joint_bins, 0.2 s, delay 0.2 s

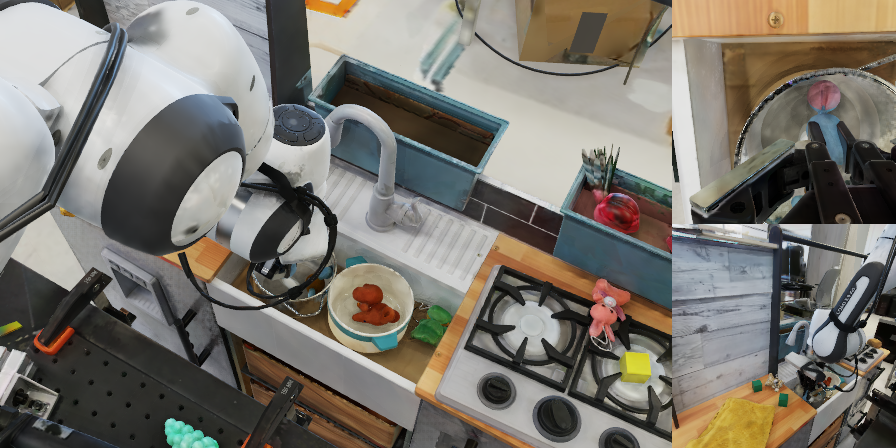R joints -3 70 6 -96 -2 165 89, 586 61 -44, -1 10 -99, 100 5 0, 15. Camera 138 -318 949, 46 30 -83, 54 -84 0

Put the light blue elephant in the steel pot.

128 128 128 128 128 128 128 0
